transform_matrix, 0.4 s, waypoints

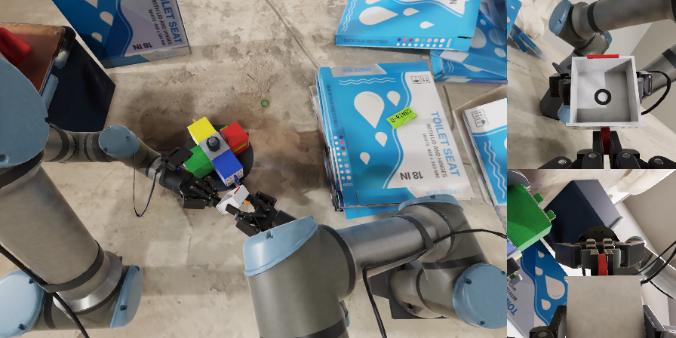R 217 48 286, 50 86 0, -70 41 58, 64. L 213 88 253, -50 -87 0, -72 41 57, 9. Camera 75 7 945, 33 -1 -94, -1 -100 1
right matrix: -0.500 -0.704 0.504 0.217 0.292 0.411 0.863 0.048 -0.815 0.579 0.000 0.286; gripper: 0.064
left matrix: 0.489 -0.715 -0.499 0.213 -0.285 0.410 -0.866 0.088 0.824 0.566 -0.004 0.253; gripper: 0.009

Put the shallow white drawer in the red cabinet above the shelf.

right matrix: -0.500 -0.703 0.506 0.212 0.293 0.412 0.863 0.039 -0.815 0.579 0.000 0.286; gripper: 0.076
left matrix: 0.490 -0.715 -0.499 0.213 -0.285 0.410 -0.866 0.088 0.824 0.567 -0.003 0.253; gripper: 0.000
